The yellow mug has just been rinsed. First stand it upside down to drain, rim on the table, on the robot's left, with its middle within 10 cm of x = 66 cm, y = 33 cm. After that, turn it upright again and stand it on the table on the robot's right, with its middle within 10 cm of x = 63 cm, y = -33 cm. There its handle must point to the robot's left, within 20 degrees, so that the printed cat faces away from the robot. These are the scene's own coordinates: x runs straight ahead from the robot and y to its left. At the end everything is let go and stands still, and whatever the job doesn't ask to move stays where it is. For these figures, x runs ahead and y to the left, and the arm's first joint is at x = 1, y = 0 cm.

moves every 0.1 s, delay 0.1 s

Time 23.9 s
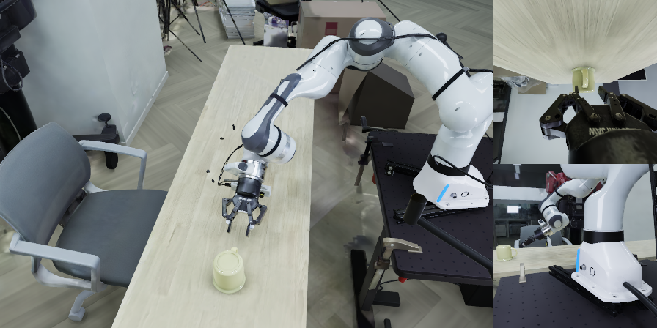C541 R491733432478550416597499474054e586625520

R499502500
R499502500
R499502500
R499502500
R499502500
R499502500
R499502500
R499502500
R496511494
R494518489
R493521487500499501500
R491522486
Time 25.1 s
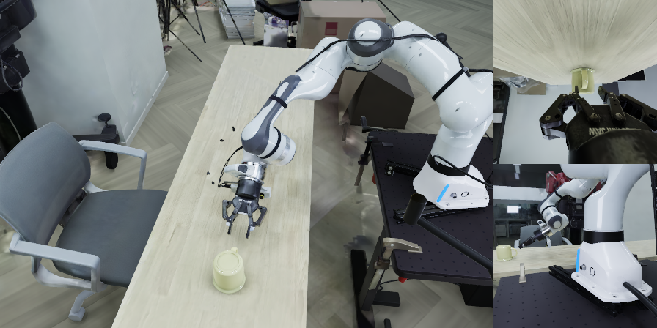C541 R492735430479550416597499475054e585626519

R490520488
R490518490
R491515492
R492513495
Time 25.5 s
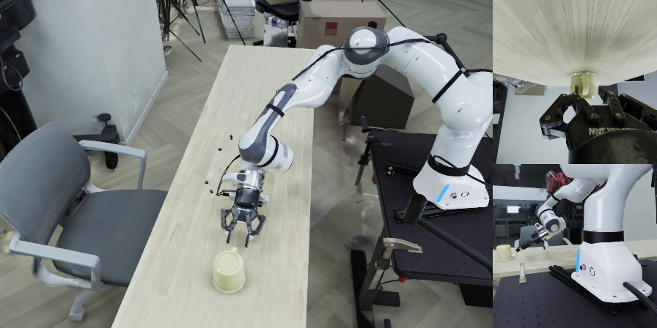C541 R491740426480550416597500476054e583630516

R492512496
R492512496
R492512495
R493512494
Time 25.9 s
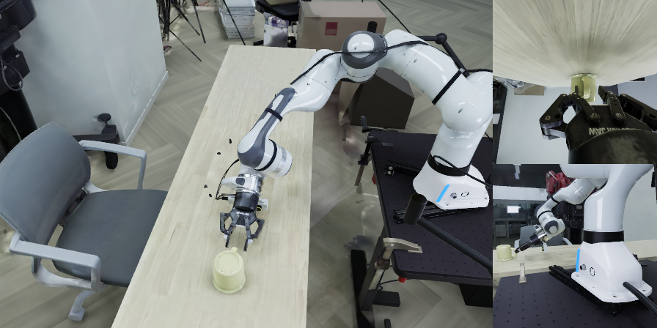C541 R490742424480549415597499476054e582632515

R494510496
R494509499
R495507501502501500482
R495506502502501500482
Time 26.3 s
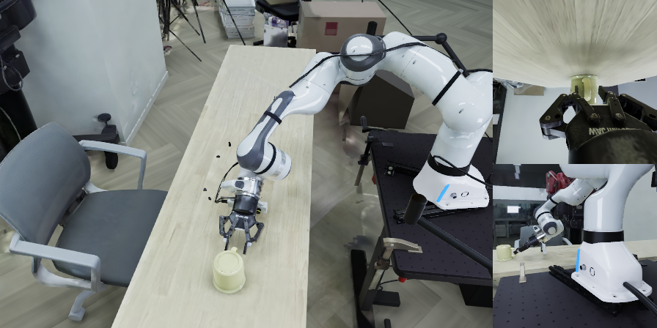C541 R490743423480549415597499476052e581634514

R495505502501501500485
R496505501
R497505501
R498504500
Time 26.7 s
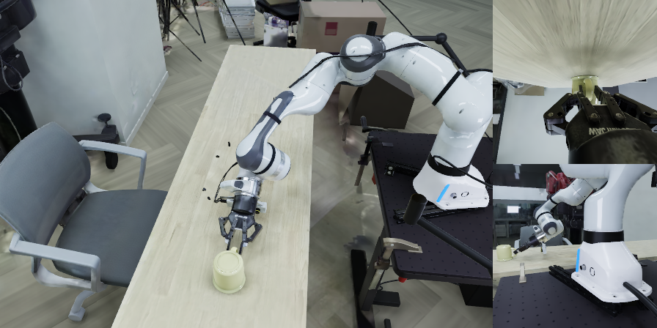C541 R489744423479549415597500476035e581634514

R499503500
hold
hold
hold
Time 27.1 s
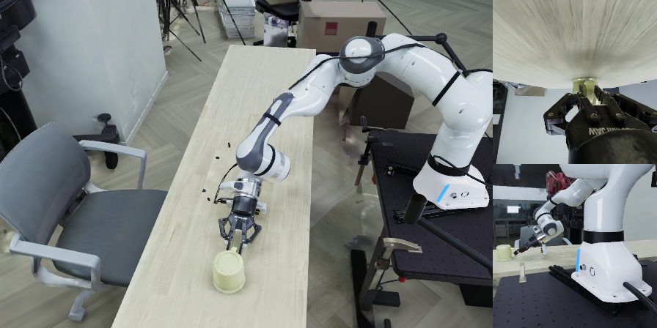C541 R488745423479550416597500476035e581635514

hold
R500498499500500500465
R500498499500500500465
R500498499500500500468
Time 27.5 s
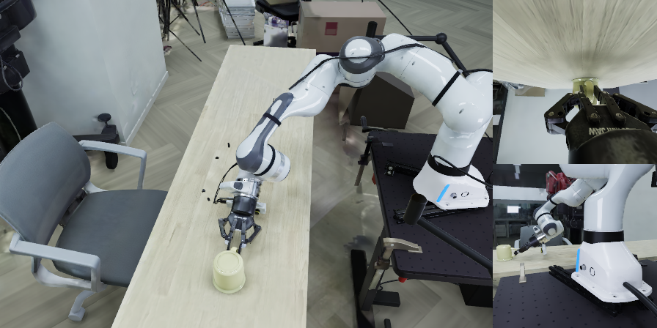C541 R488745423479550416597500476027e581635514

R500498499500500500479
R500498500500500500483
R500498500500500500483
R500498500500500500483
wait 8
R501487502502500500490
R501476504503500500490
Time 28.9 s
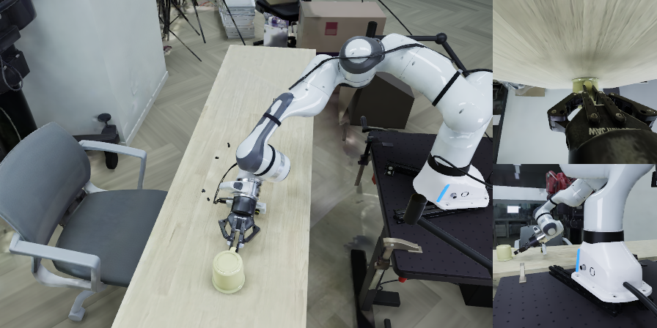C541 R488745423479550416597500475017e581634514

R503467510510499499490
R505462516516499497490
R509462526523498496490
R512465533527497495490
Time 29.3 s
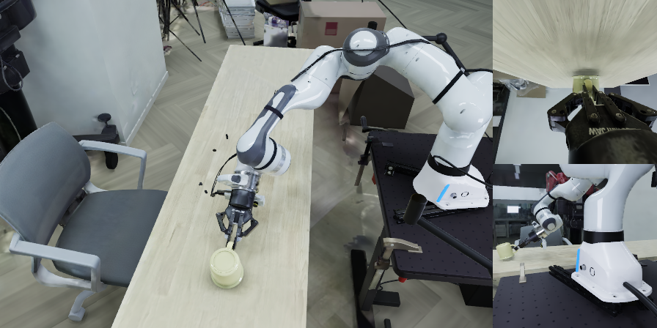C541 R486737425478556420597501475017e581626511

R514470542530497495490
R514473549531498495490
R513481540523499496490
R514484543521499496490
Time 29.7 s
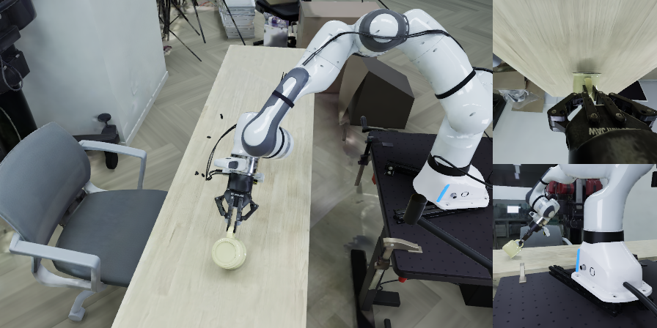C541 R487729434482575437597504477017e584607501

R515487546520499495490
R515491543518499495490
R514490546518498495490
R515489548518498495490
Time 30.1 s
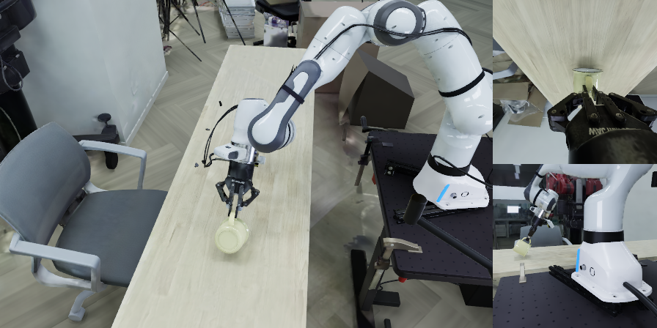C541 R488725445483587453597507478017e587596493

R514489545517498495490
R514489547518499494490
R514489549518499494490
R514489549518499495490
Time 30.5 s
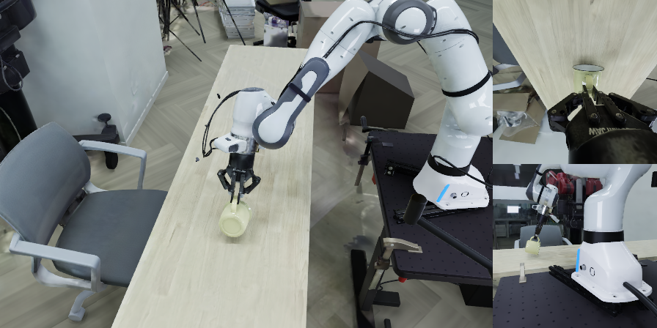C541 R490723459486594469598508480017e590591488

R514489550518499495490
R514489551518499495490
R515490552518499495490
R513492538512499495490
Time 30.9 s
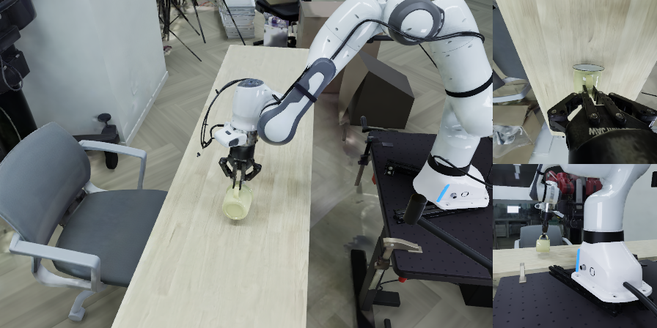C541 R491721473488598487598509483017e592588484

R513493538512499495490
R513493541513499495490
R513493549516499495490
R511493539513500496490
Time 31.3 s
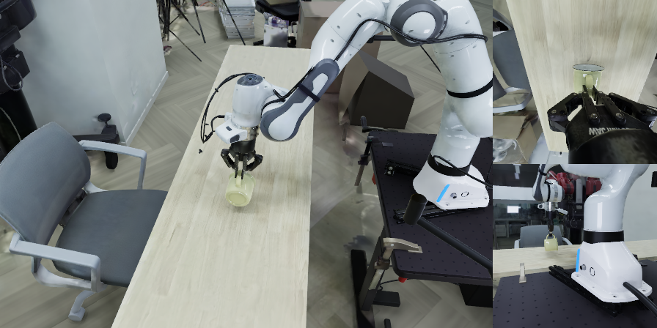C541 R493720484491600500598509484017e593586482

R511493540513500496490
R511494542514499495490
R512494549516499495490
R511494539512500495490
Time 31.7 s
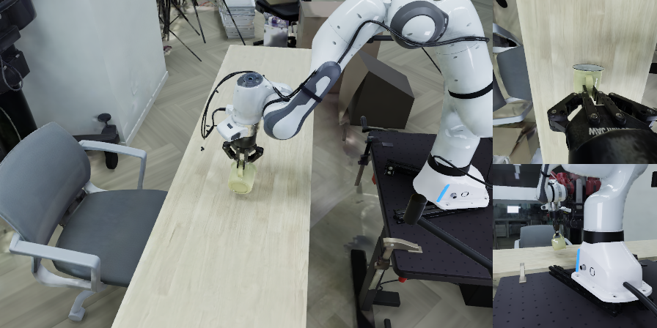C541 R494720496492599513599510486017e594586480

R510494541513500495490
R510494544514500495490
R509494551517499495490
R507496541513500496490
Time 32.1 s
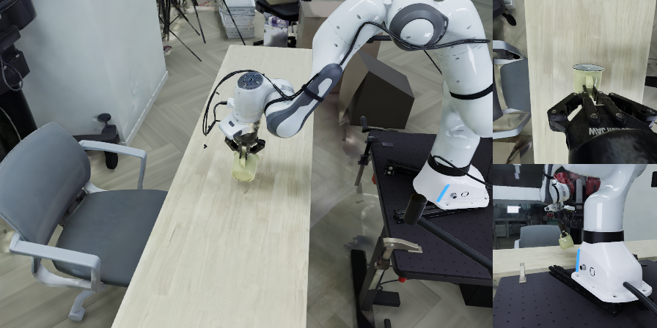C541 R496719508494597525599509488017e593586479

R506498542514500495490
R506500545515500495490
R506500552518500495490
R504500542514500495490
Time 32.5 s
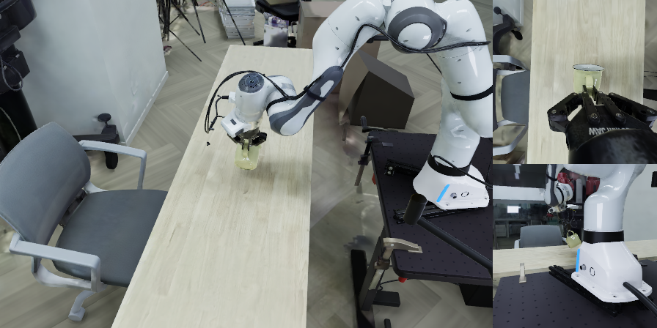C541 R498718519496593537599509489017e593586478

R503499544515500495490
R502498547517500495490
R502497554519500495490
R503498558521500495490
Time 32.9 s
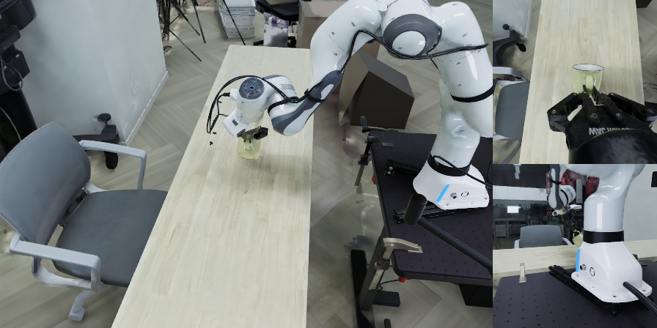C541 R500718530497587549599508491017e591589476

R503498560522500494490
R502498557522500494490
R501497557523500494490
R500496557524499495490e480530490
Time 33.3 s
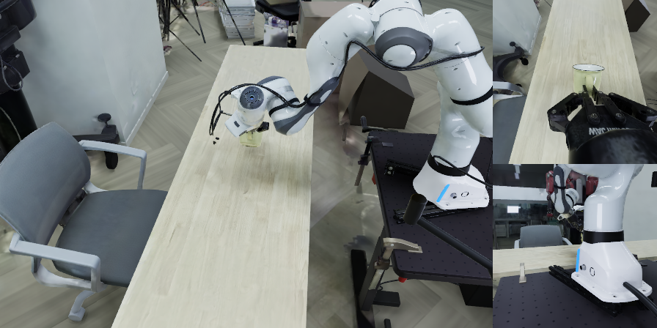C541 R502719545500577563599507492017e587593474

R499495552522499495490e482528492
R500495553524500495490
R500493556526500495490
R498492546523500495490
